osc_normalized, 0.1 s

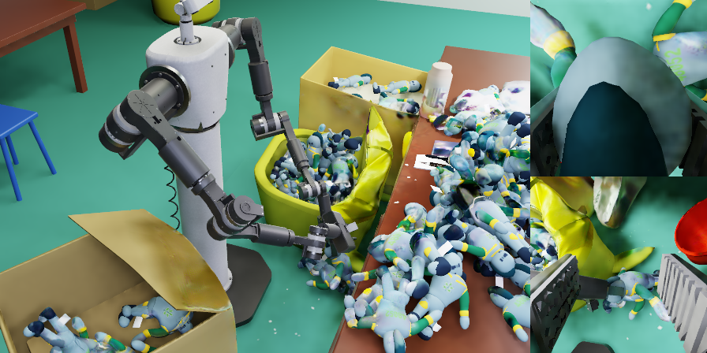R 599 -19 490, 24 77 -59, 60 -59 -53, 46. L 513 142 238, 28 -24 -93, -52 78 -36, 45. Camera 824 -1538 1767, -28 78 -56, 94 34 0

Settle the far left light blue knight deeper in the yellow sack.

[0.000, 0.000, 0.000, 0.000, 0.000, 0.000, -0.10, 0.001, -0.002, -0.004, 0.000, 0.000, 0.000, 1.00]
